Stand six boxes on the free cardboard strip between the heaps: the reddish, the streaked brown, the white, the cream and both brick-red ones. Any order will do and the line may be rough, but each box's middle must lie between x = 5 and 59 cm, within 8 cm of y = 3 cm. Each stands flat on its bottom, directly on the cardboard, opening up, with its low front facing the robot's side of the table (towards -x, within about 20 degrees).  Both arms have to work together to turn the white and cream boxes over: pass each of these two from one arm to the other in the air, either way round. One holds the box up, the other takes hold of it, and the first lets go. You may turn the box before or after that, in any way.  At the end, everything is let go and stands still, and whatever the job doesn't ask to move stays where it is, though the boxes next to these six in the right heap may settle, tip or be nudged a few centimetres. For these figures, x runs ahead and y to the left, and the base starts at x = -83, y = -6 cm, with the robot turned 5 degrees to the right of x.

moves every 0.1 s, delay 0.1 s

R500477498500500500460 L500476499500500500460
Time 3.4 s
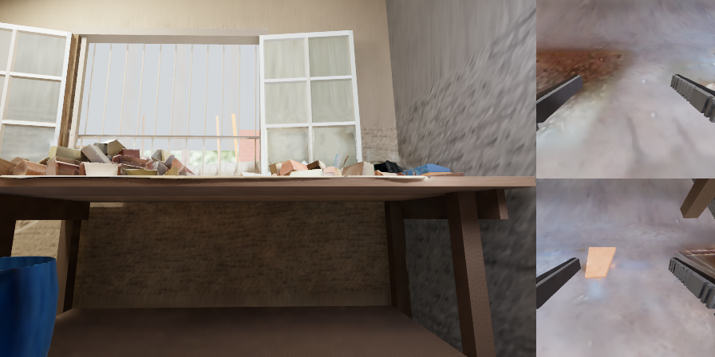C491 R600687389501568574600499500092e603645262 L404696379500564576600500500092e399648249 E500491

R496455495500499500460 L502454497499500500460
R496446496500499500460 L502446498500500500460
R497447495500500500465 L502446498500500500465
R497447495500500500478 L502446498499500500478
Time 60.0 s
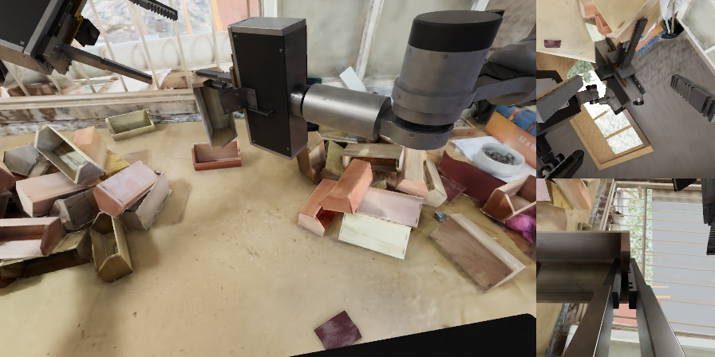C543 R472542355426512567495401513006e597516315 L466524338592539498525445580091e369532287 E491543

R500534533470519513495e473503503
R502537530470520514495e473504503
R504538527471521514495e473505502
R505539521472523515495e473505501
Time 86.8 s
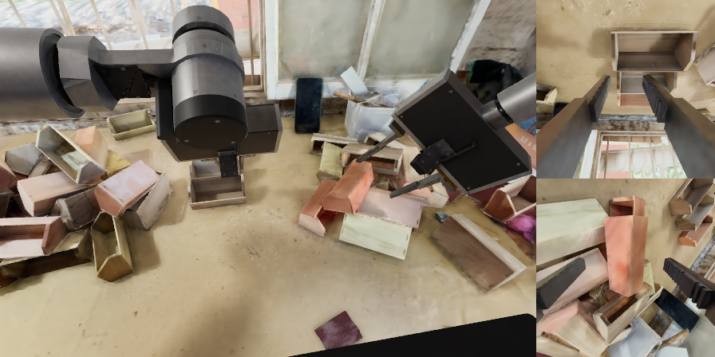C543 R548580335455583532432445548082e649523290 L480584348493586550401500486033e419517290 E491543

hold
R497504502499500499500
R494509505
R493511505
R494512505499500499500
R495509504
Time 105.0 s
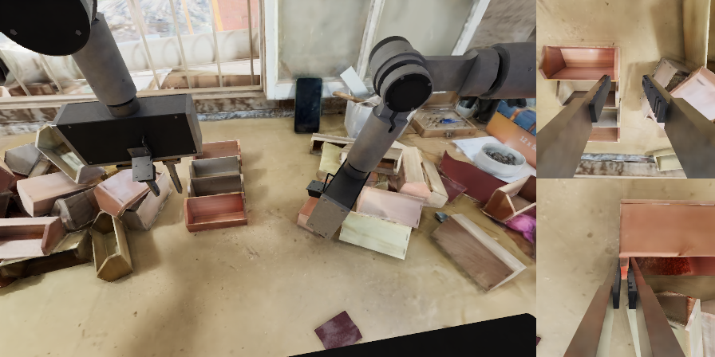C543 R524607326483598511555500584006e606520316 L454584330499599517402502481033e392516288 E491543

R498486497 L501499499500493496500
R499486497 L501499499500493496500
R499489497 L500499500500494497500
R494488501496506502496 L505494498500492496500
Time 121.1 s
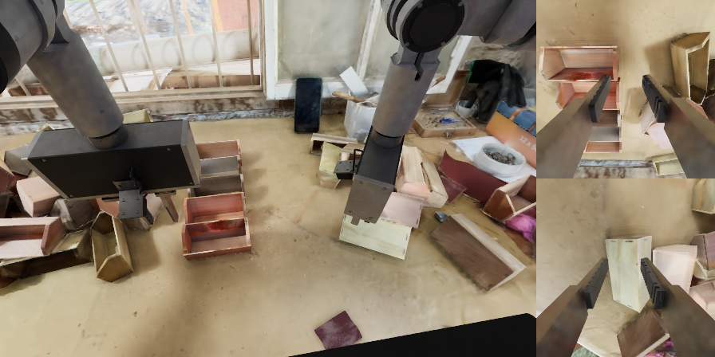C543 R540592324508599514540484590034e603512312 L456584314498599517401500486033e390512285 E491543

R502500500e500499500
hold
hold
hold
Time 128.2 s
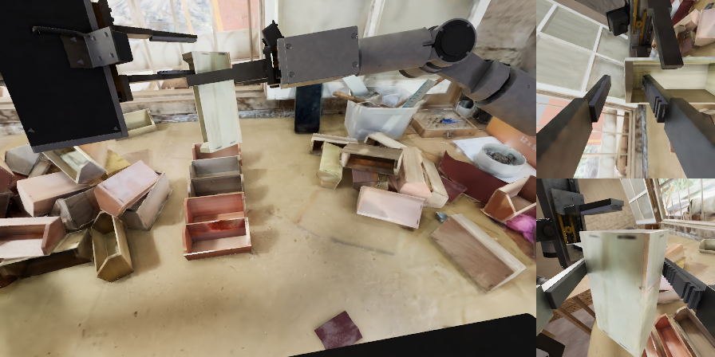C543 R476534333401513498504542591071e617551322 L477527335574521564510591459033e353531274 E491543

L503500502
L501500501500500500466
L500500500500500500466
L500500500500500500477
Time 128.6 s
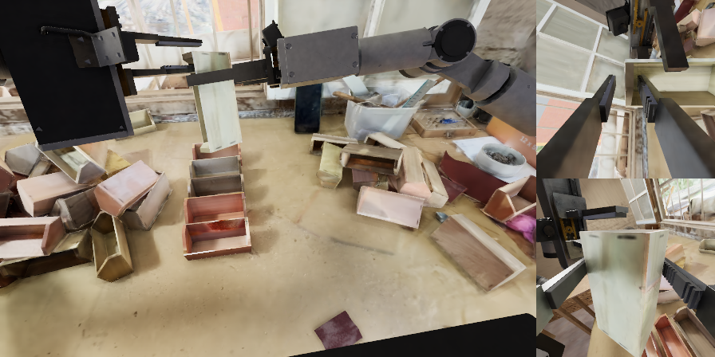C543 R476534333401513498504542591071e617551322 L478527335574521564510591459010e354531275 E491543

L500500501500500500490
L500499500500500500494
L500499500500500500494
L500500500500500500494
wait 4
R500500500500500500514
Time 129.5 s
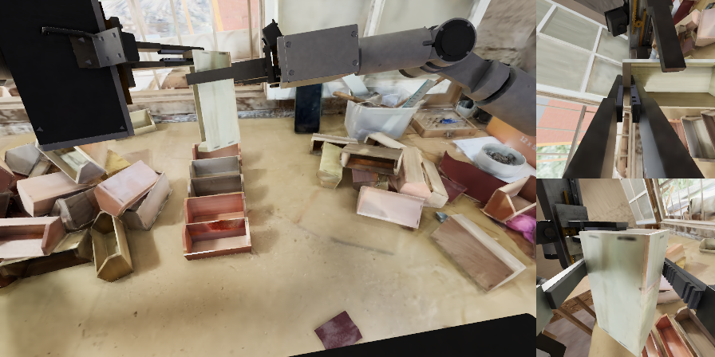C543 R476534333401513498504543590071e617551322 L478527335574521564510591459006e354531275 E491543

R500500500500500500513
R500500500500500500510
hold
hold
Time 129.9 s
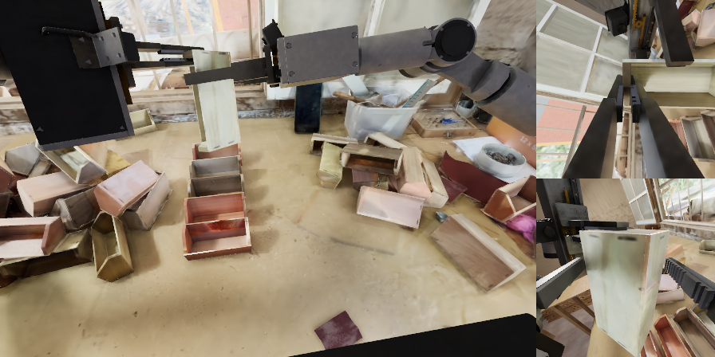C543 R476534333401513498504542591084e618551322 L478527335574521564510590459006e354531275 E491543

hold
R506499500
R512498500
R514497501
R514498501
R510498500
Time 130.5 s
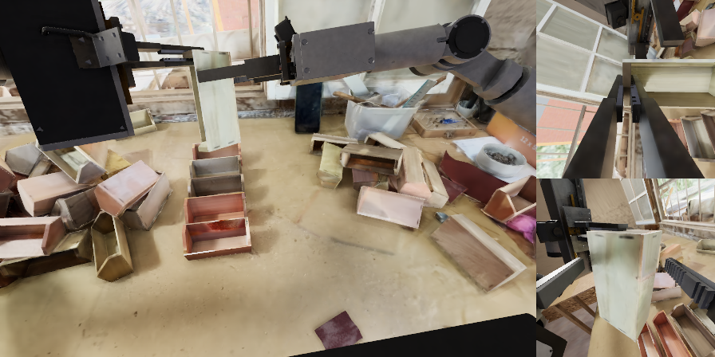C543 R482533333401513498504542591084e622551320 L478527335574521564510590459006e354531275 E491543

R509498500
R512498500
R514498501
R513498501
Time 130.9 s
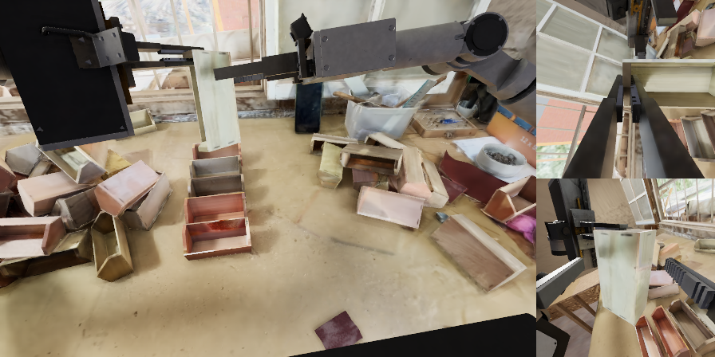C543 R487532333401513498504542591084e625552319 L478527335574521564510590459006e354531275 E491543

R513498501
R509499501
R510479501500500500460
R513460500500500500460
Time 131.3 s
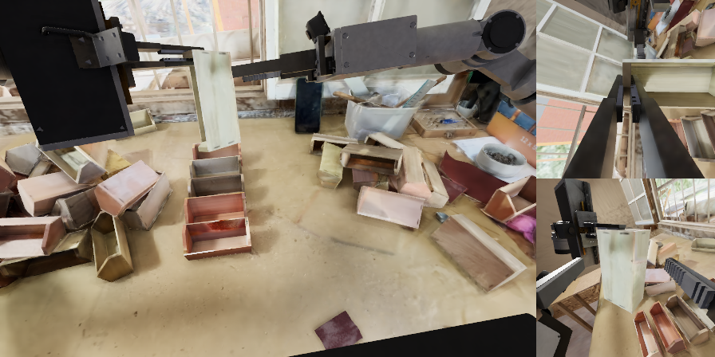C543 R490530333401514498504542591074e628551317 L478527335574521564510590459006e354531275 E491543

R508471500500500501461
R502492499500500500474
R500500500500500500487
R500500500500500500495
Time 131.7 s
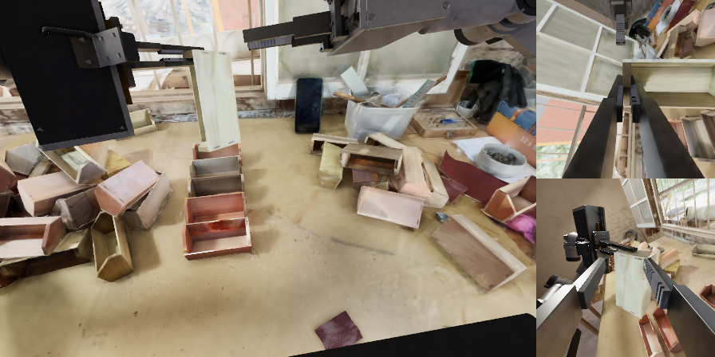C543 R493522333401513498504542591038e628547317 L478527335574521564510590459006e354531275 E491543

hold
hold
hold
L500501500e500500500
L501504500497499499495e502499501
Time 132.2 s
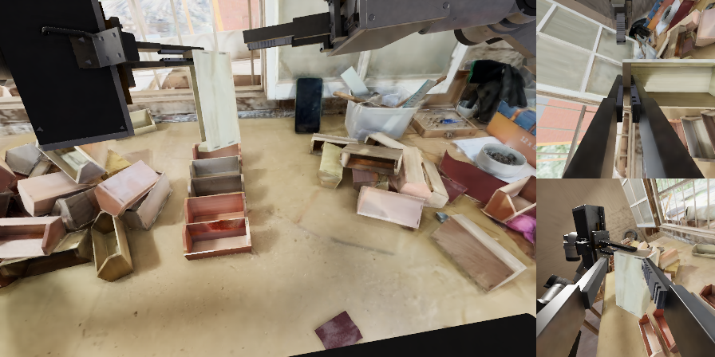C543 R493522333401513498504542591036e628547317 L478527335574521564510591459006e354531275 E491543

L503508501492498497495e504497503
L504513501489497496494e506496504
L505517500486496496495e508495505
L505521499483495496494e509494506
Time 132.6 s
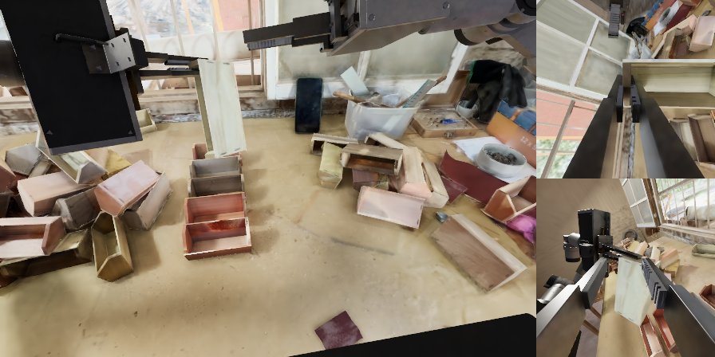C543 R493522333401513498504542591036e628547317 L479532336572528564517582445006e356530277 E491543

L506525498480493495494e511493507
L506528497479492495495e513492507
L506531495477491495495e514491507
L505534493475488494495e515491507
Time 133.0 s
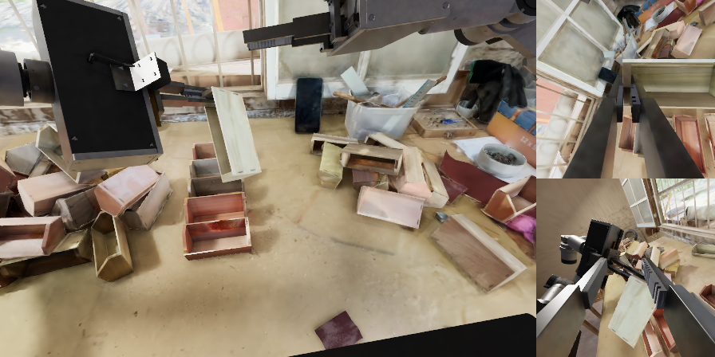C543 R493522333401513498504542591036e628547317 L482544335567543561530559425006e361527279 E491543

L504536491475487495495e517491508
L502537489475486496495e517490508
L500538486474483497495e519490507
L498538484474482498495e520490507
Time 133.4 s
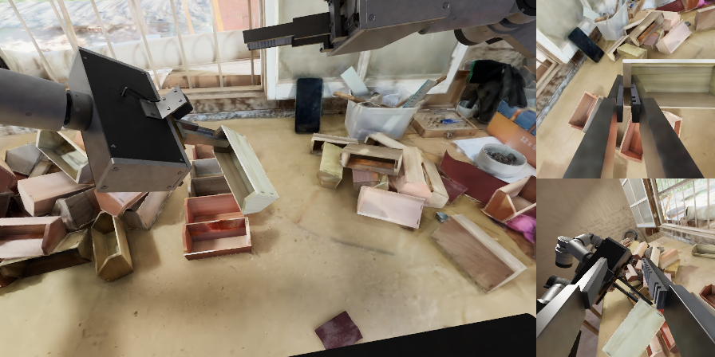C543 R493522333401513498504542591036e628547317 L482560330557561554552524418006e368523282 E491543

L497538482475481499495e520490506
L494537480476479500495e520490506
L492535478478479501495e520491505
L490533477480479502495e519492504
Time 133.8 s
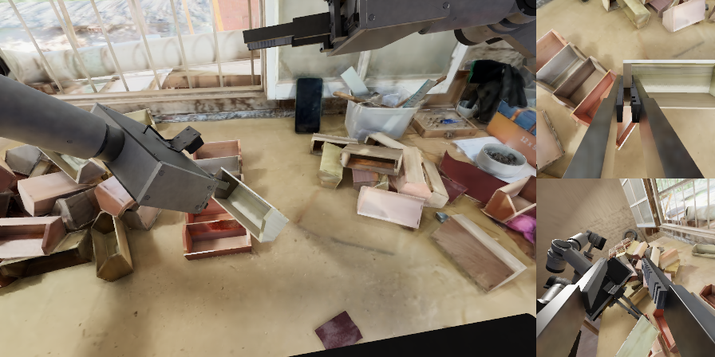C543 R493522333401513498504542591036e628547317 L480576322542579544576496435006e377519285 E491543

L488531476481477503495e520492504
L487528476483477504495e520492503
L486525476485478505495e519493503
L485521476487479505495e518493502
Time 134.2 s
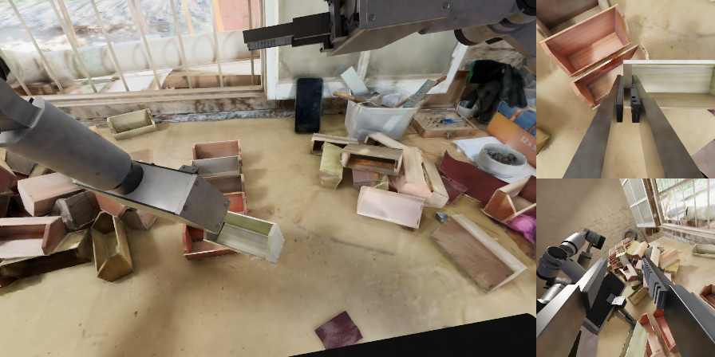C543 R493522333401513498504542591036e628547317 L474589312524591533594487467006e385516286 E491543

L485518477488480506495e516494501
L486516479490482506495e516495501
L486513480492483506495e514495501
L487510483494485506495e512496500
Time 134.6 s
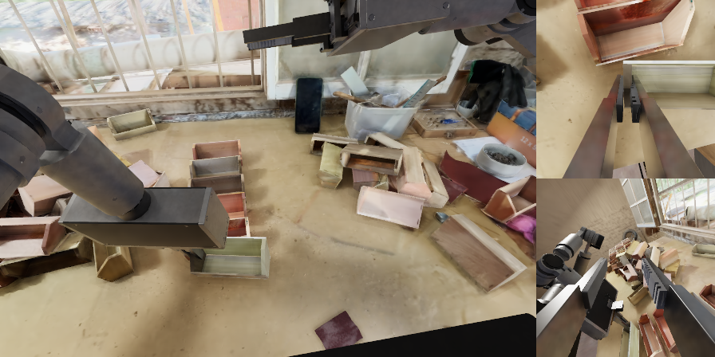C543 R493522333401513498504542591036e628547317 L467596303508597523600492497006e392514287 E491543

L489508486495488505495e510497500
L491506489497490504495e507498500
L494504491498493503495e506498500
L497501495499497502495e503498500
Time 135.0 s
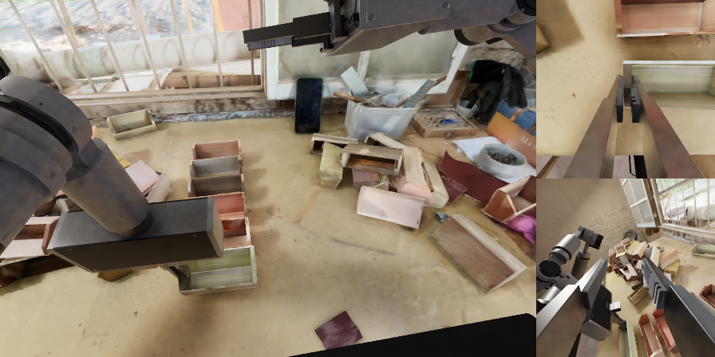C543 R493522333401513498504542591036e628547317 L464599298499598518599499512006e395513287 E491543

L498500499e500499500
hold
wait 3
L499507506
L498515512499499500495
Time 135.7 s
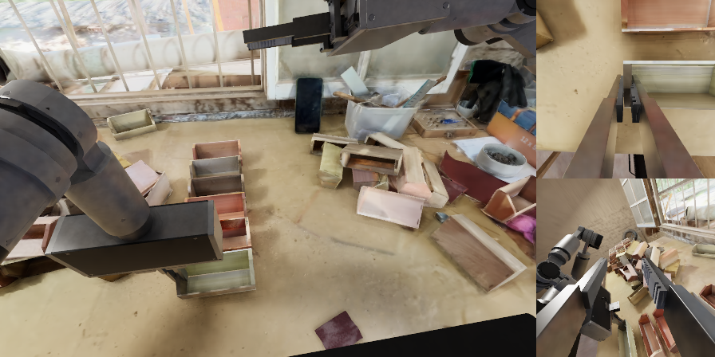C543 R493522333401513498504542591036e628547317 L463600299498598518599500513006e396514288 E491543

L499514508
L500510502
L500504500500500500520
L500500500500500500520
